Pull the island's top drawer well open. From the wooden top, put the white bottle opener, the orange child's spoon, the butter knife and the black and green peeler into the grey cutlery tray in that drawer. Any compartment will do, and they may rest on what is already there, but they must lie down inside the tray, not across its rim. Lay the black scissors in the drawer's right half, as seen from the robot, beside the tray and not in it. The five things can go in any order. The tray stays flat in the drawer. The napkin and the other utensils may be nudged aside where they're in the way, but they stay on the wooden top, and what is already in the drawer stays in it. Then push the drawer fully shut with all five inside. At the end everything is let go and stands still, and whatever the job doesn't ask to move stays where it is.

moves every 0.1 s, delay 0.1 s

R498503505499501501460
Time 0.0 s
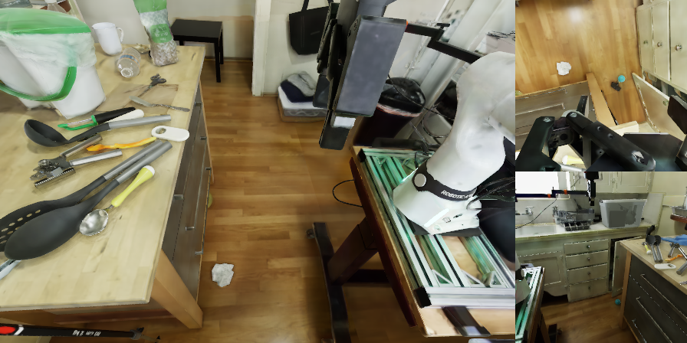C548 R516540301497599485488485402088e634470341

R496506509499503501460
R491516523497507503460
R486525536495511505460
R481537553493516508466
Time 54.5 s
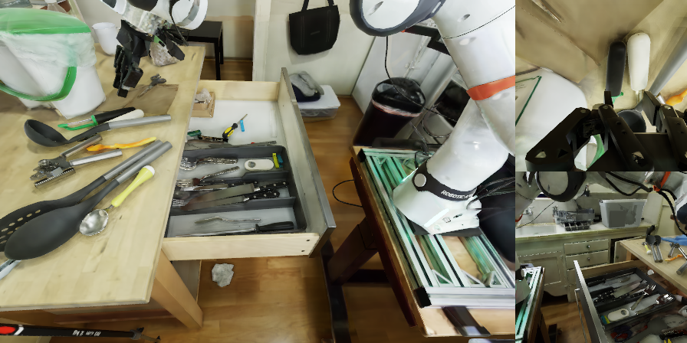C548 R406585393450582473556507417040e549517367

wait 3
R498505500
R494509501499501501500
R483520502498502503500
R472528504496503505500
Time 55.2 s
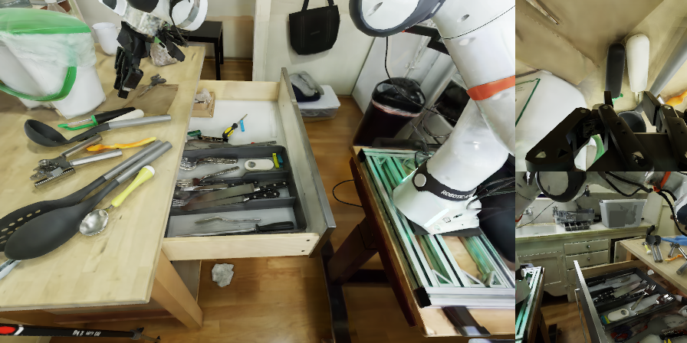C548 R405588392451582472556506417040e547520368

R470532507497503507500
R470534509498503507500
R476529509499502507500
R479521507500502507500
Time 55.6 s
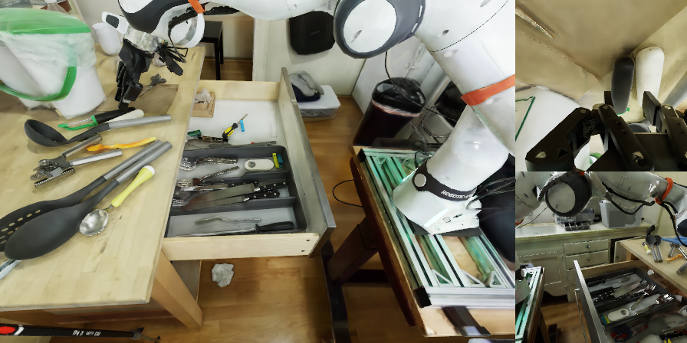C548 R401598393449581471554504416040e545528369

R483510505501501507500
R487505502501501505500
R489502501501500505500
R490500501501500505500
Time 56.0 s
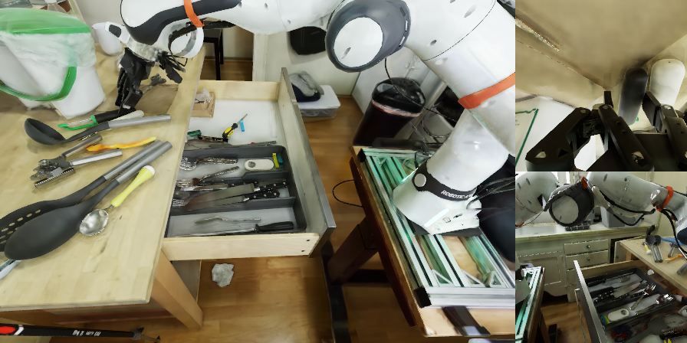C548 R400600394448580472553505415040e544533369

R489499506503500506500
R487498510505500508500
R487498513507500508500
R488498514507500508500
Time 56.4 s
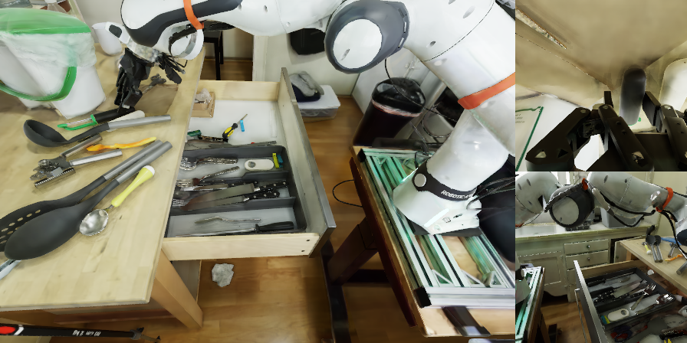C548 R398600396444579475553510416040e544533369

R491499510506500506500
R493499506504500505500
R495500503503500503500
R496500502502500503500
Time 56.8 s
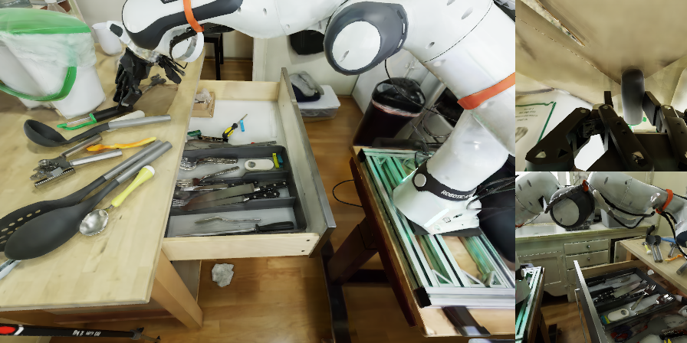C548 R396600399442578478552515416040e544534369

R496500501
R496500501
R497501500
R498501499
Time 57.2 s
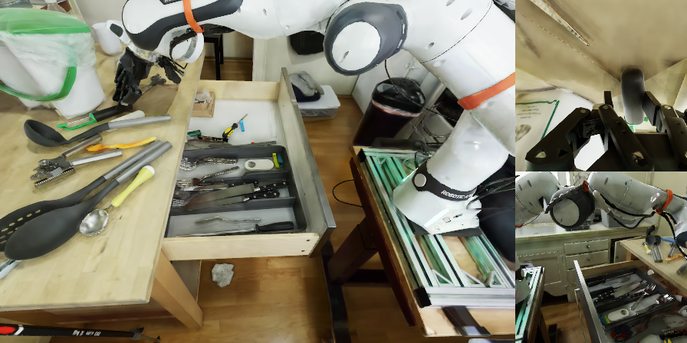C548 R396600399440577479552517416040e544534369

hold
hold
hold
hold
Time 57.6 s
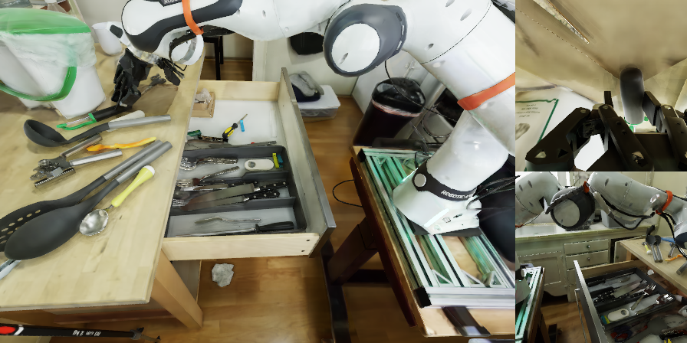C548 R395600399440577478552517416040e543534369

hold
hold
hold
hold
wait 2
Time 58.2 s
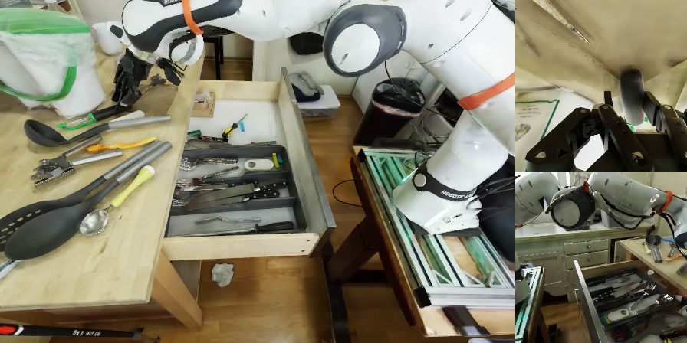C548 R395600399440577479552517416040e543534369

R503500496498500498500
R505500493496500497500
R506502492496500496500
R506504492495499496500
R506505493496499496500
R505505494496500497500
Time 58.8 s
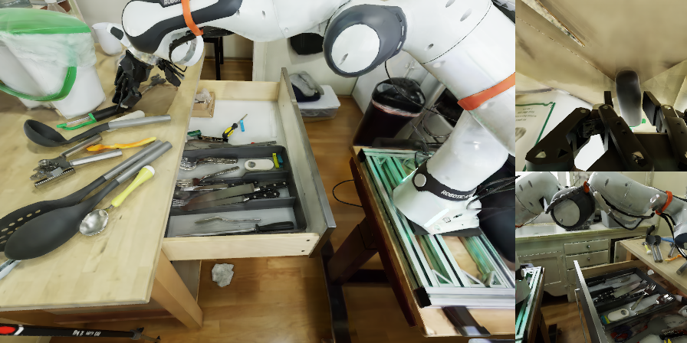C548 R396601398441577477552516416040e543534369

R504504496497500497500
R503503496497500497500
R503501497497500498500
R503501497497500498500
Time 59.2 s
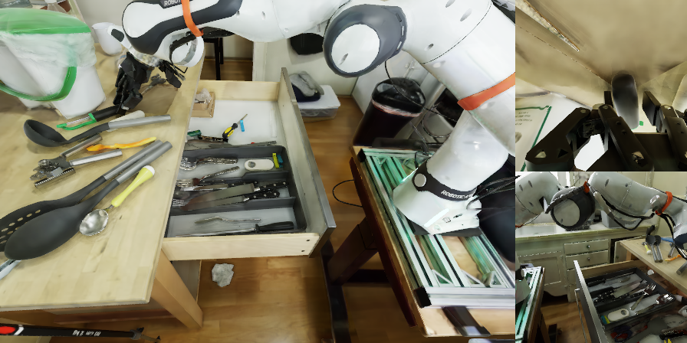C548 R396602397441578477552515416040e543534369

R503501497497500498461
R503501497497500498461
R502500498498500498464
R501499499498500499473
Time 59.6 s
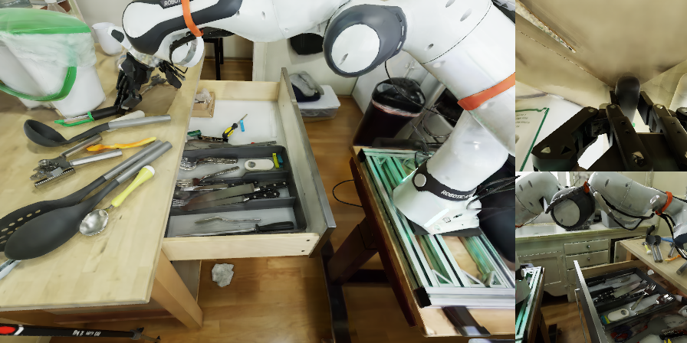C548 R397602397442578476552513416027e543534369

R501499499499499499474
R500499500499499499474
R500499500500500500474
hold
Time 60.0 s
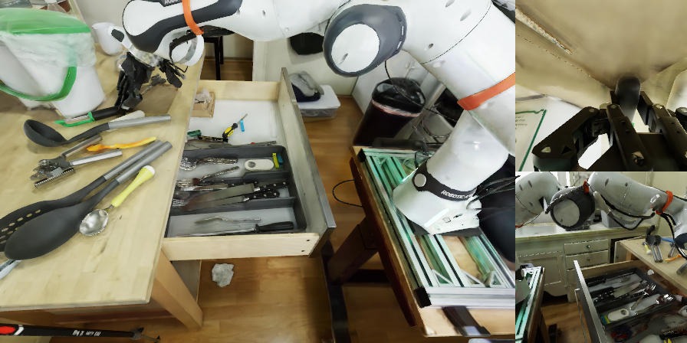C548 R397602396443578475553511416027e543534369

R498500501
R498500501
R498500501
R498500501
R498500501
R498500502
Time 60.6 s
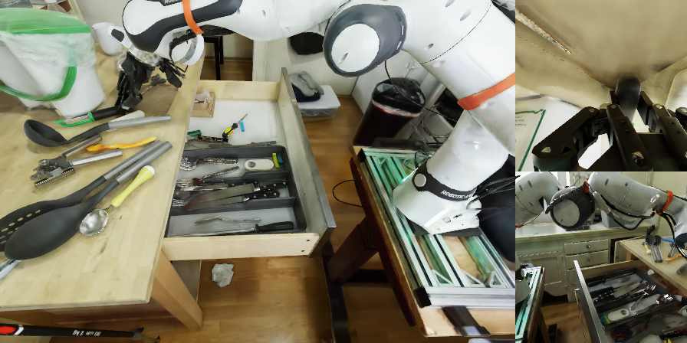C548 R397602396443578475553511416027e543534369

R498500502
R499500502
hold
hold
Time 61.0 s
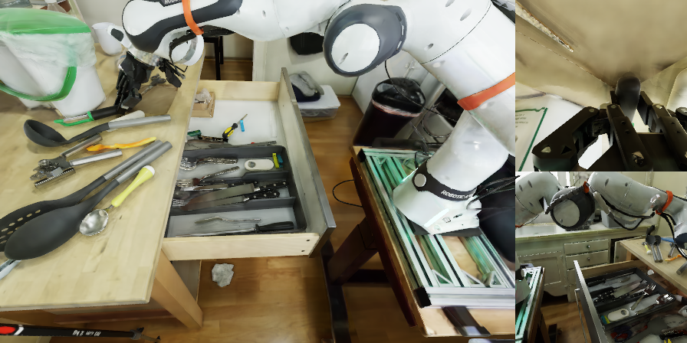C548 R397602397442578475552512416027e543534369

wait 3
R501496500
R501491499
R503477499
R505463498
R507451498
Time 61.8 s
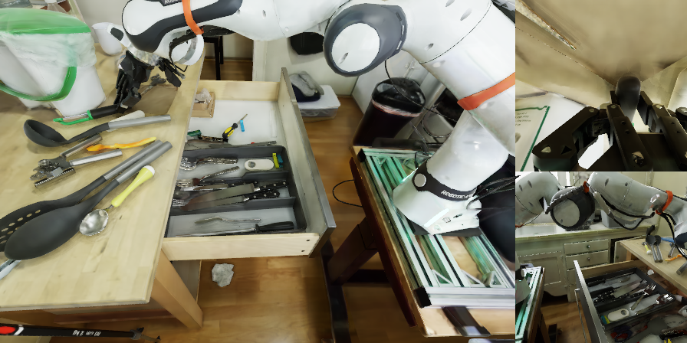C548 R396597397441577477551514415027e544532369

R511446496
R514457495499498497490
R516469494498498496490
R514482497498499496490
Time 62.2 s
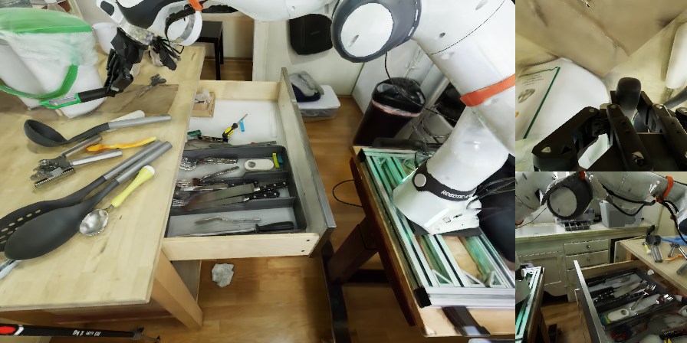C548 R396585397440576477551514415027e545527369

R513491498499499496490
R512495498499499496490
R511497498499499497490
R510496498499498497490
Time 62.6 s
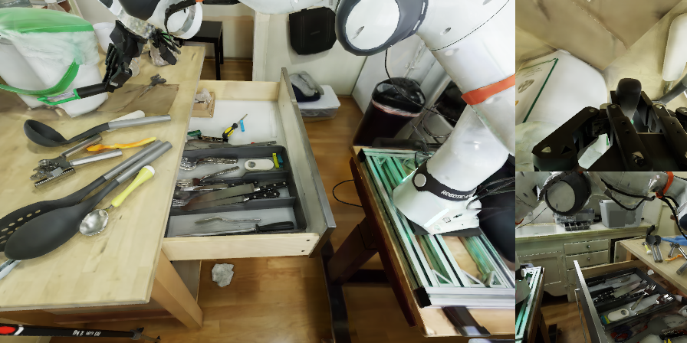C548 R396584397440577477551514415027e546525369

R510496498499498497490
R509496498499498497490
R507497498
R505498499
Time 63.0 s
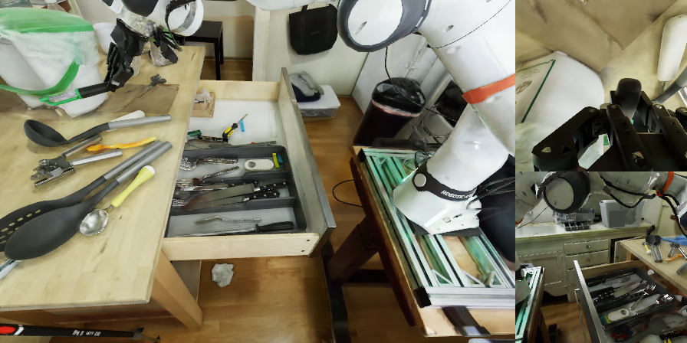C548 R398583396442578475552512416027e546523369

R502500500
hold
R499502501
R498502500
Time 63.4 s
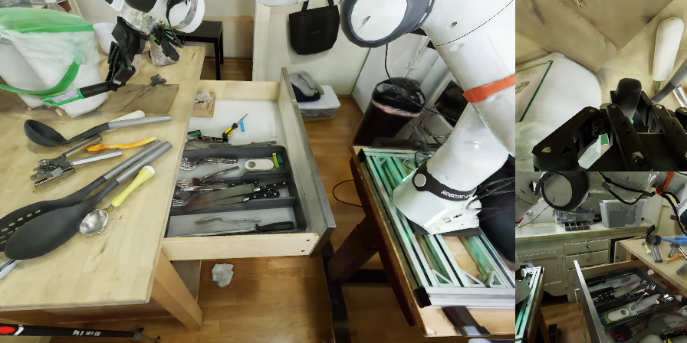C548 R400583396443578475553511416027e547522369

R498501500
R497500499
R497500499
R497500499
R497500499
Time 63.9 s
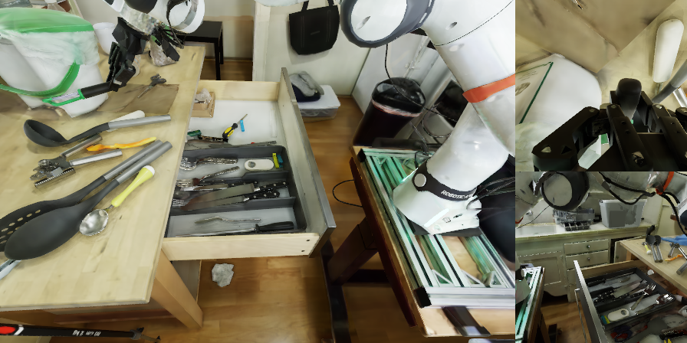C548 R400583396443578475553511416027e547522369

R498500500
R498500501
R498500501
R498500501
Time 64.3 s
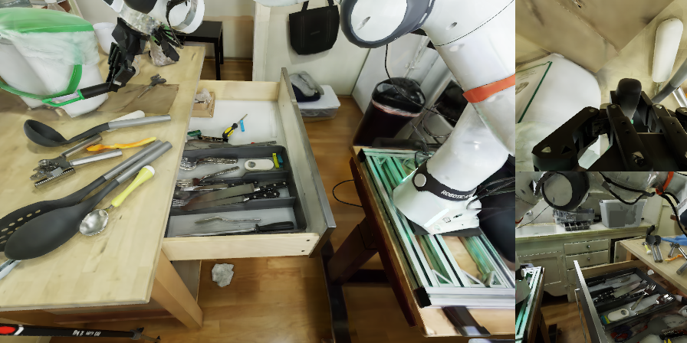C548 R400583396443579475553512416027e547522369

R498500501
R498500501
R503499497
R508499494500501500490
R523498484500503499490
R538497475500505497490
R560495461500506495490
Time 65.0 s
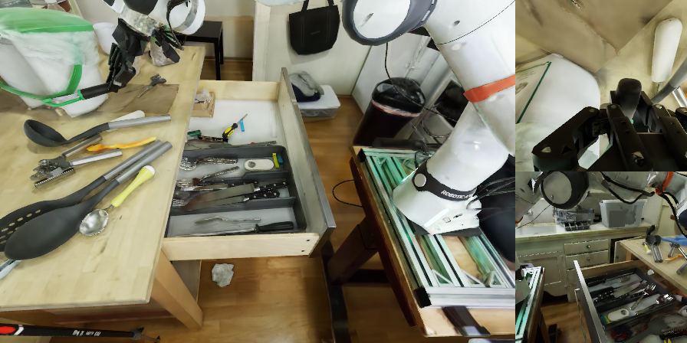C548 R401584394442578476551512415027e549517367

R578492452500507493490
R594493446500507492490
R610506440499508488490
R624528437498509484490
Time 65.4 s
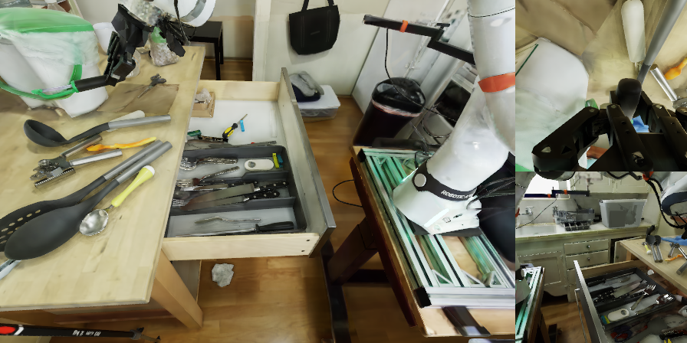C548 R410568383438576480546515413027e559498360

R633546436498510482490
R635553438499510481490
R633547440500510483490
R625530444501509486490
